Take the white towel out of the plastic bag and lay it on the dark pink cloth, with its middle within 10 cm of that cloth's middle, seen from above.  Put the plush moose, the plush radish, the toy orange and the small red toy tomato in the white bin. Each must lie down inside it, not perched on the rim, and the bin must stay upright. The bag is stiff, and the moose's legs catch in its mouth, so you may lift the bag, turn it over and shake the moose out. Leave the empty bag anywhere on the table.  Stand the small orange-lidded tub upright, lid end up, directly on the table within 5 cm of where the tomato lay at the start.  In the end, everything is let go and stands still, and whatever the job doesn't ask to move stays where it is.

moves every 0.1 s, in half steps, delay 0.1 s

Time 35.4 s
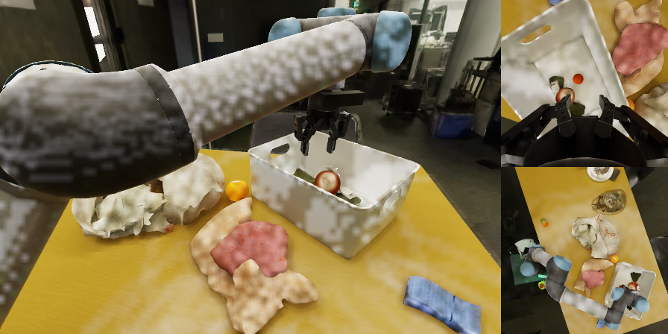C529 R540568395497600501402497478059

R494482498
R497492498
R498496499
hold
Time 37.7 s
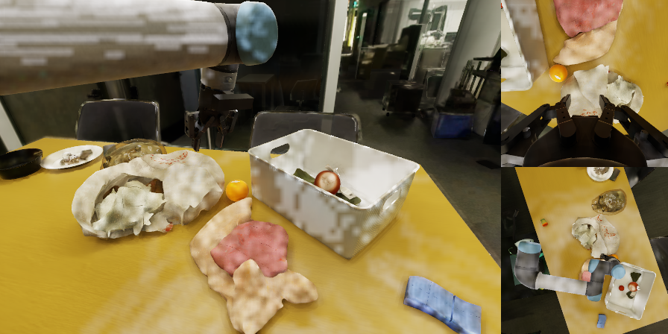C529 R465566397472595511426486434059

R251542420518456523500
R231552396520452524500
R284544412515462520500
R262554387518456523500
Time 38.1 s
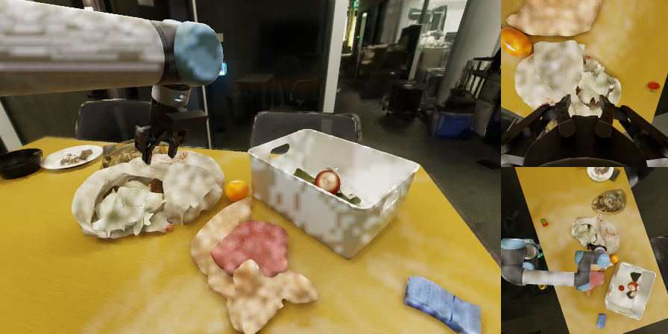C529 R431571387460591512444486419059

R251564364519454525500
R302556388515464520500
R289566366517460521500
R286576349518460523500
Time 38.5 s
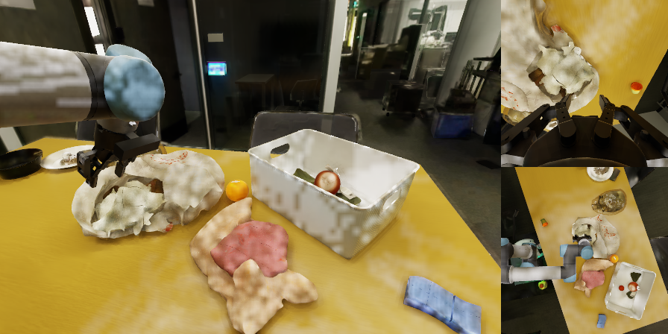C529 R404577373450586511460487409059

R330562376515468518500
R325570360515466520500
R327576349517464521500
R325584335518464523500
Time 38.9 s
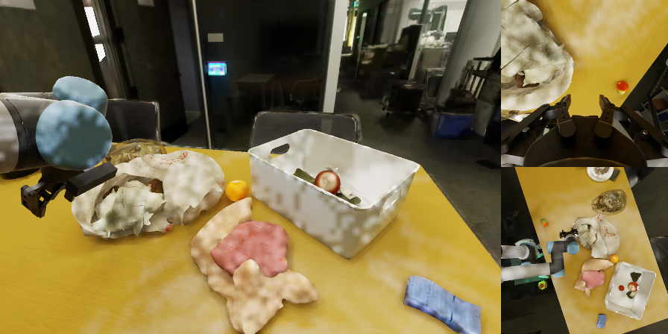C529 R382585356441581508474491404059

R365568369513472519500
R375570368512474518500
R389566376511476515500
R399564383511478515500
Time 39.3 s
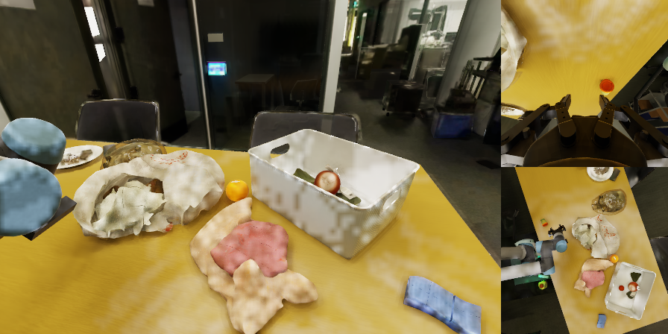C529 R365593340434575505487496401059

R414558396510480514500
R437546419508484510500
R459532447504490508500
R476520468502494504500
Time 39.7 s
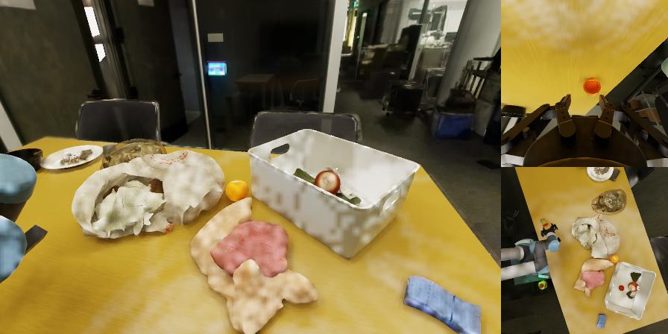C529 R355599328430571503495500400059

R487512484
R492508490
R496506495
R498504496
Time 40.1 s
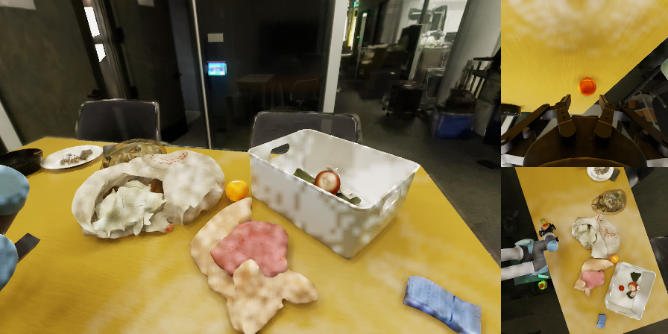C529 R354600326430571503496500400059

R500504497
hold
hold
hold
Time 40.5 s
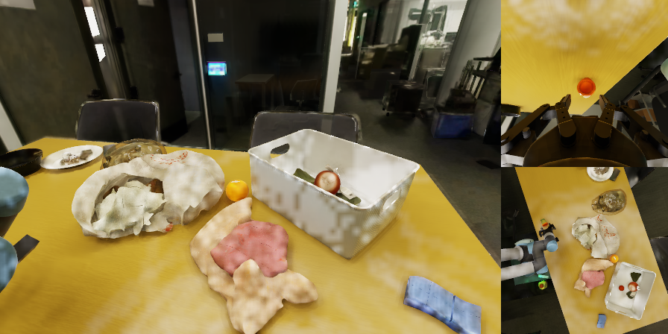C529 R354601326429571502497500400059

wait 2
R492508501500500500512
R484516501500500500512
R476526500500500500512
R470530498500500500512
